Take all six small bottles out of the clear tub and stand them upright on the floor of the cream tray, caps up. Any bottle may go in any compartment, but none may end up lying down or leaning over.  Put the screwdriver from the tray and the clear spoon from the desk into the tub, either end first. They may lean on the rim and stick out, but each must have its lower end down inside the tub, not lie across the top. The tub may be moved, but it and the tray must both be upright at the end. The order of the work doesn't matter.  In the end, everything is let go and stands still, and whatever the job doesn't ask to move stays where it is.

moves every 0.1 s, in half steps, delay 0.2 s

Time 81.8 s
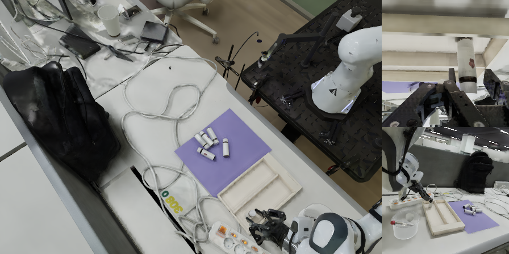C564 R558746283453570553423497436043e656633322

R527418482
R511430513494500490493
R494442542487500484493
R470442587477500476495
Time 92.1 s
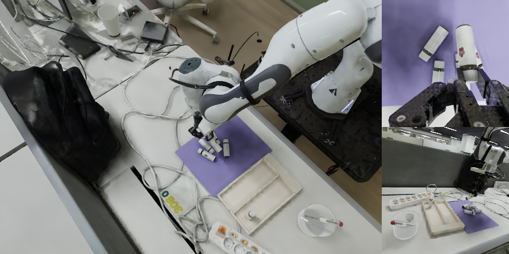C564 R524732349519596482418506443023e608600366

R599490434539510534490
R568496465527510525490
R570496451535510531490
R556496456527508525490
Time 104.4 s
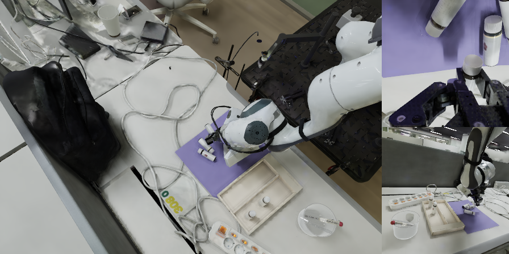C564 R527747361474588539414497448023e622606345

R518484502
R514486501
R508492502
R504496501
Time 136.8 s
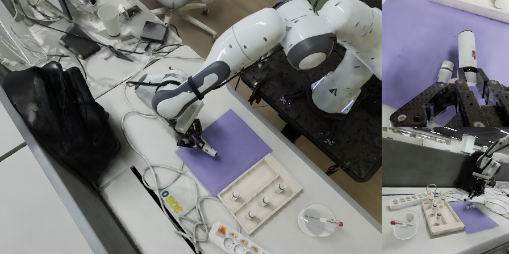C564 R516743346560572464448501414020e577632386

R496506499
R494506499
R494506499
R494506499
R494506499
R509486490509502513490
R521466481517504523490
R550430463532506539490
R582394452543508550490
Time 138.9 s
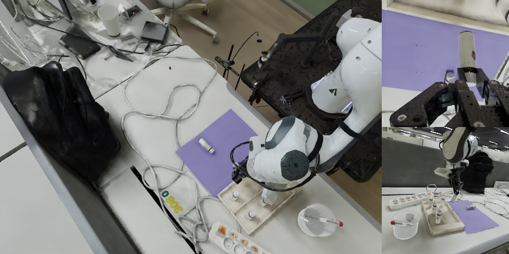C564 R547728320478593531431507428020e628591361

R570544451540506547490
R532558469529504532490
R502568484519502521490
R482564498512500511490
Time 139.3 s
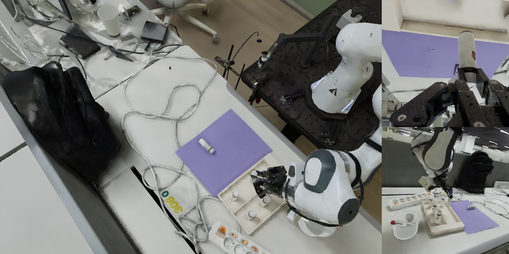C564 R562731313459577548426503433020e637595351

R476554504509500506490
R481540501505498503490
R488532499
R490522498
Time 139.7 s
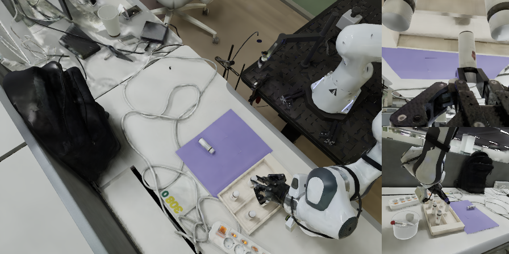C564 R562740313455571554424502435020e638603341

R492514498
R494508499
R494506499
R496506499
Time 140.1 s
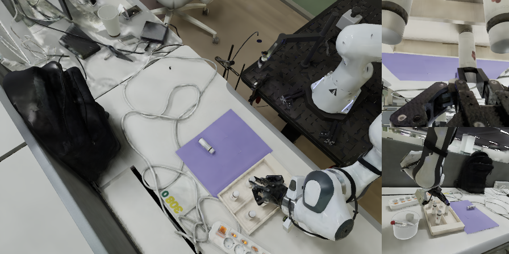C564 R561742313454570555424501435020e638606339

R496506499
R496506501
R498504501e486498505
hold
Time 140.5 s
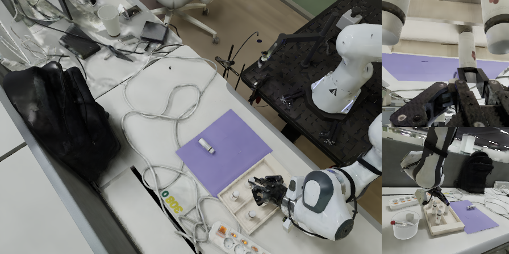C564 R561743312453570554425501434020e638606339

hold
R505498497
R505496497
R504496499
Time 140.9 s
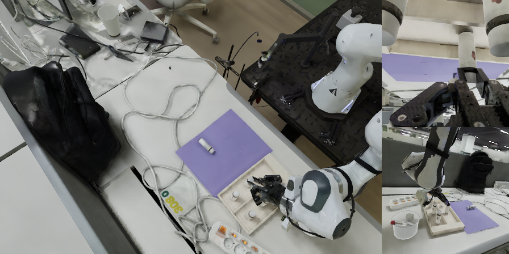C564 R560744313454570554426502433020e636606339

R504494501
R501494502
R501494504
R501494504
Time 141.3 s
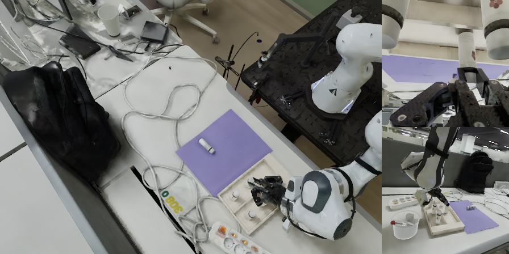C564 R561744312454571553426502433020e636606339

R501494504
R503494503
R503496503
R503498503
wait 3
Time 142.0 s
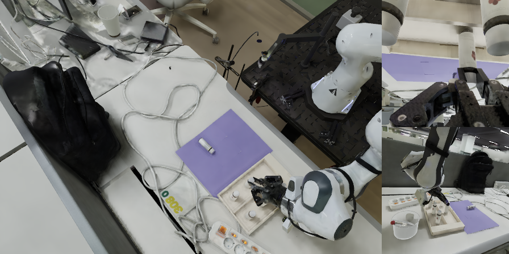C564 R561743312454570554425502433020e636606340

R501500502500500500523
R501500502500500500523
R501500502500500500523
R502500500500500500514
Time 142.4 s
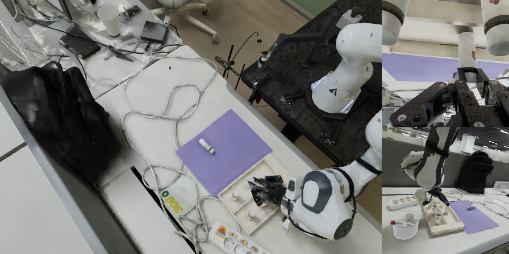C564 R561743312454570554425502433025e636606340

R503490497
R506480493
R512458486
R519438480
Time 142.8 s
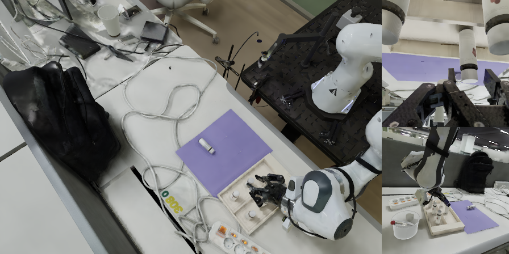C564 R561743312454570554425502434043e636605340

R522430477
R522432477
R499458506496498493500
R472486536493496488500
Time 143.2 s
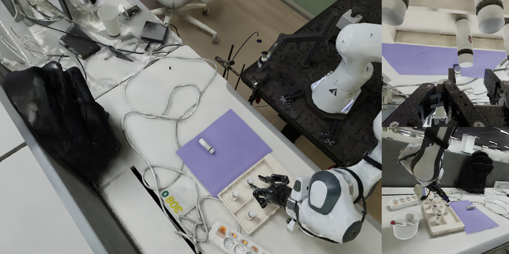C564 R562735310453570554425500434043e637602343

R433510580486496480500
R402526605480494474500
R383530623474494473500
R378528626470494472500
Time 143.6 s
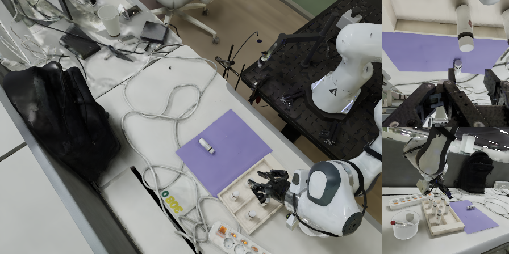C564 R558731315456574551424500435043e635597349

R381526623470492472500
R384524617469492474500
R388524612469492474500
R386526610469492474500
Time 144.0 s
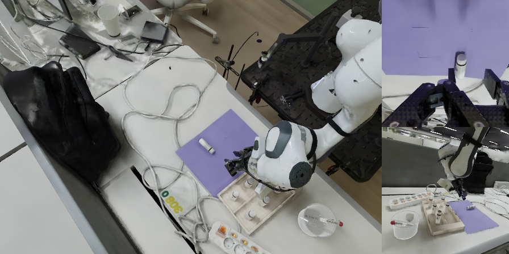C564 R539736335466585541425502434043e624595358

R405524585472494479500
R419524562477494484500
R441522531484494490500
R455522507489494493500
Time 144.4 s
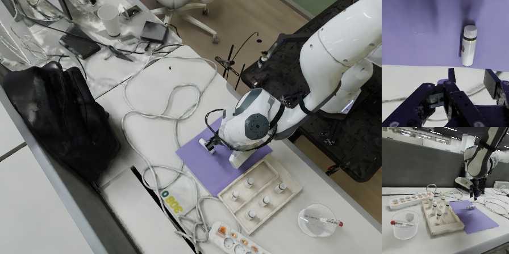C564 R524738354476593529426502433043e614595367

R467522492493494496500
R474520487494496499500
R476520488
R478518490
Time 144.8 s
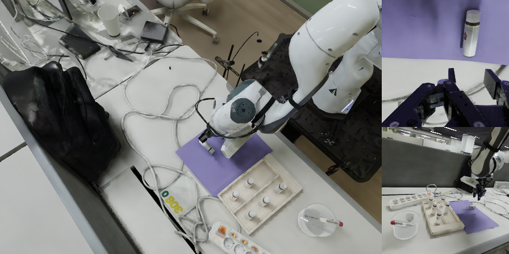C564 R520738358480595524426501432043e610595371

R477518492
R477516492
R479516495
R484512498
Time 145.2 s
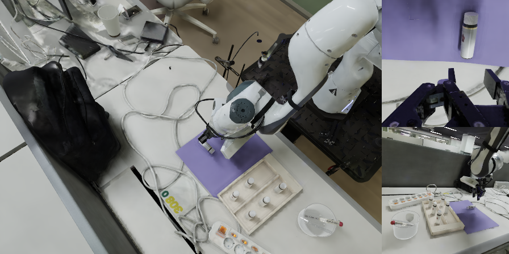C564 R520739357480595523427501432043e609595371

R490508500
R496502499
hold
R502494500
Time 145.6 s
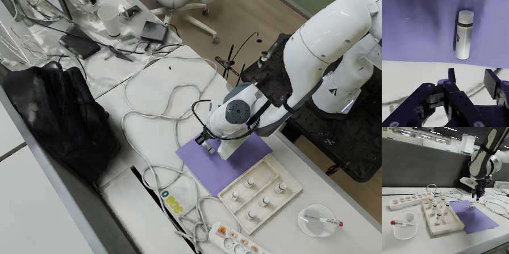C564 R517741357479595522427500431043e607598370

R504494501
R504494501
R504494501
R504494501
R504494501
R504494501
R504496501
R506496501
R506498501
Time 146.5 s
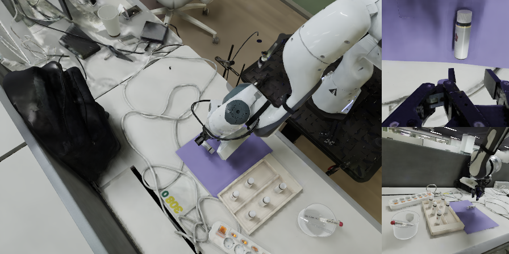C564 R517741356479595522427500431043e607598370

R505498503
R507500504
R505500503
R503500503
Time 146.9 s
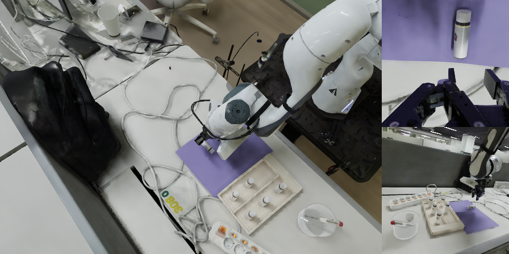C564 R517741356479595522427500431043e607598370

hold
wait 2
R508514494507500504500
R514528487512500509500
R525550475518500517500
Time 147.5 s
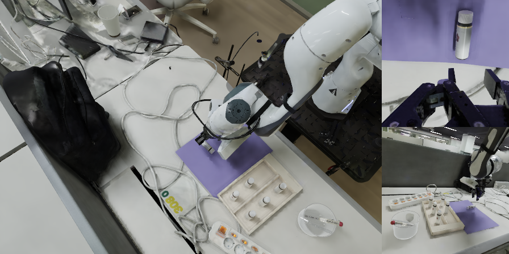C564 R517741357479595522427500431043e608597369

R530570464525500523500
R521580464523500524500
R512582470519500523500
R494574484512500517500
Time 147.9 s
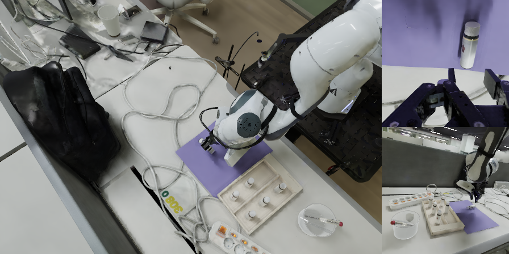C564 R523745354474592530428502431043e611600362

R479562495507500514500
R467550500501498511500
R465540500500498508500
R470530497500498508500
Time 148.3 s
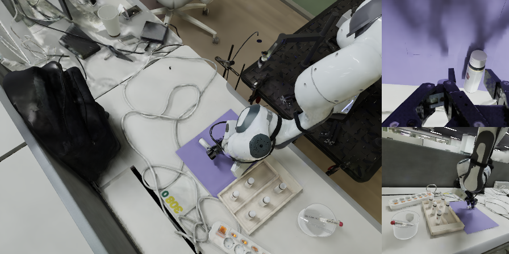C564 R527754352470588536427503432043e613606351

R475524494500500508500
R477520492500500506500
R479518493499498506500
R480516491499498506500
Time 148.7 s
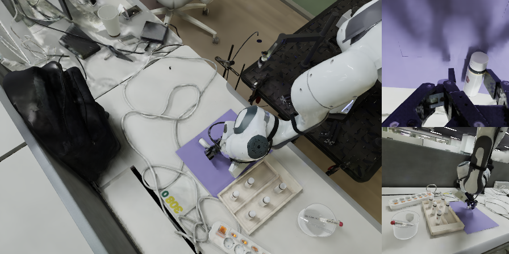C564 R525756353469588536427503432043e611609350

R482516491499498506500
R483516494499500504460
R488512497499500504460
R492506498500500502460
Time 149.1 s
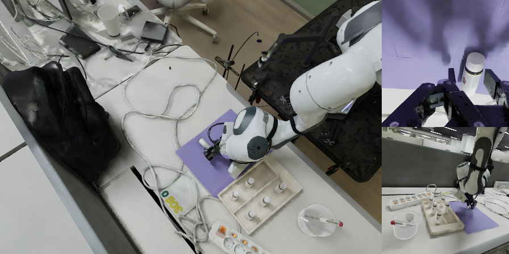C564 R524757352467587536428501431042e611610349

R496498499500500500471
R500478500500500500478
R500462500500500500478
R502436500500500500478
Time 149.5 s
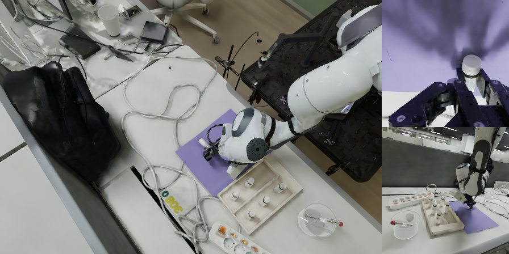C564 R522759352466587536428500431023e610612348

R506410501
R514410503
R521418505
R531442510502500492490
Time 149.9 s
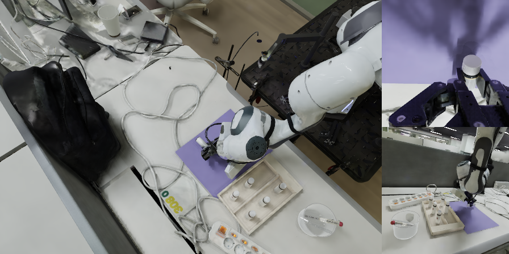C564 R519753351464586535428498431023e611610350

R534462511504498493490
R532476512504498493490
R532482512504498493490
R529482509504498493490
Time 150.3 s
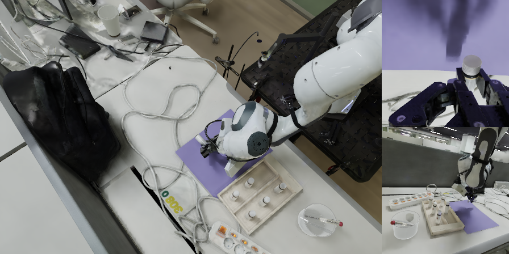C564 R519747350464586535427497432023e613605353

R527482509504498493490
R525482506503498495490
R520484501
R515490500
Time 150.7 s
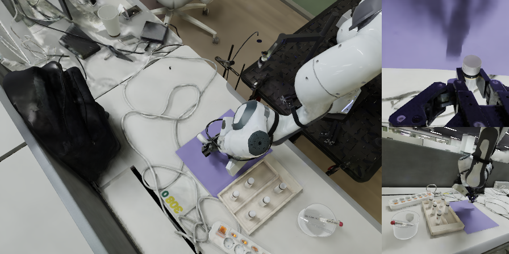C564 R520746352465587536427499431023e613604354

R506496500
hold
R495504503
R494504500
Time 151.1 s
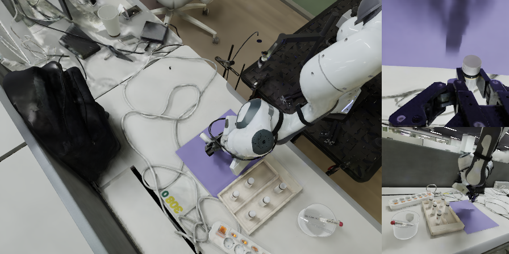C564 R523744351466587536428500431023e615601355

R494506499
R495506497
R495506497
R495506497
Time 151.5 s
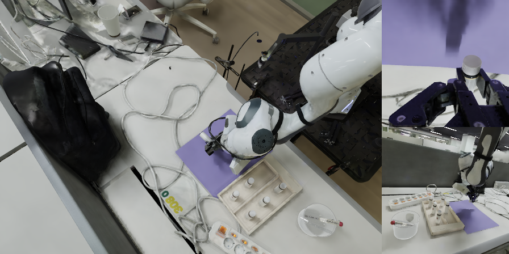C564 R523744352466587536428501431023e615601355

R494506499
R494506499
R494504499
R494502499
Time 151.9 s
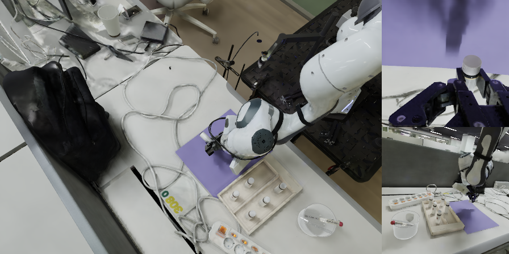C564 R523744352466587536427501431023e615601355

R495500497
R497500497
hold
hold
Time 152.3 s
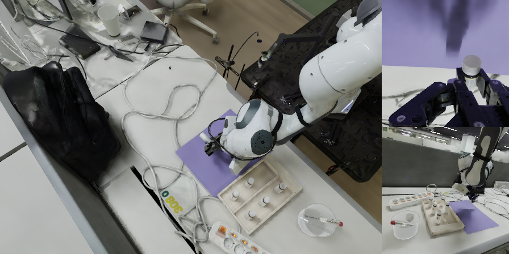C564 R523745352466587536428501431023e615602355

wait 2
R519484490488500489490
R535468482476500480490
R564446466460502463490
R588420462446502453490
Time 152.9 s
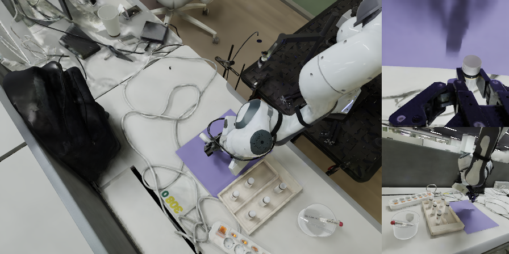C564 R523745351468588535427501431023e615601356

R604412462437500445490
R614412464434498442490
R616430463434498442490
R615452461435498445490
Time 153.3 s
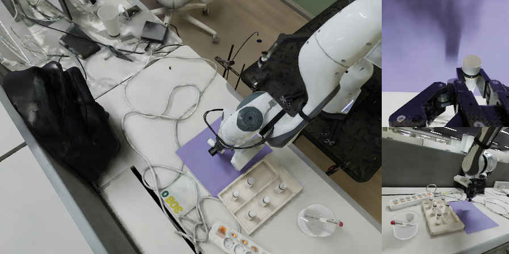C564 R532740344490599511426500433023e613594370

R612470458435498445490
R610480457435498445490
R604482456435498445490
R598482454435498445490
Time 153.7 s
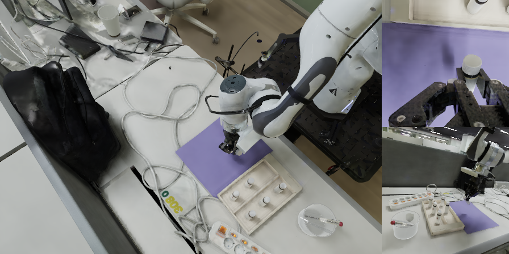C564 R548734337519595477425500434023e614589381

R597492450436500443490
R598502444436500443490
R588522446443500449490
R576536451451500457490
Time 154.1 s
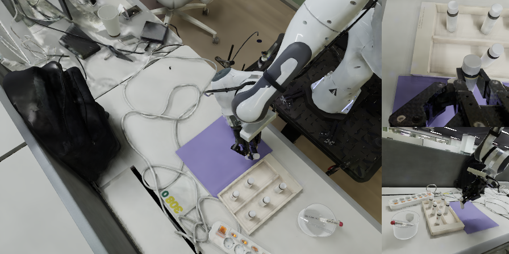C564 R565733331544574449425500434023e608592386

R548550465467500469490
R527556474478500480490
R508548483486500488490
R499538487492500492490
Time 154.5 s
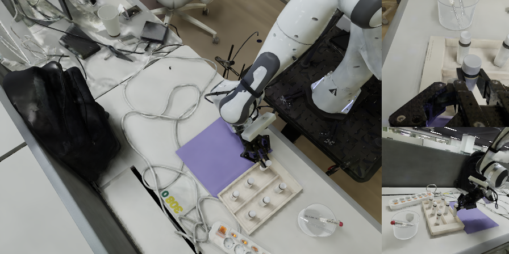C564 R576740326556552436425500434023e597601387

R494524490495502495490
R494516492497502495490
R493504494
R495498497
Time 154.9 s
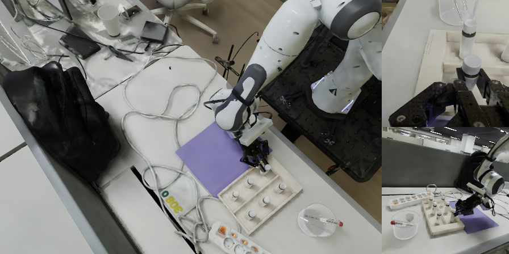C564 R577748324558548434425500434023e590608386

R495496497
R495496497
R495496497
R495496497
R495496497
R498496500
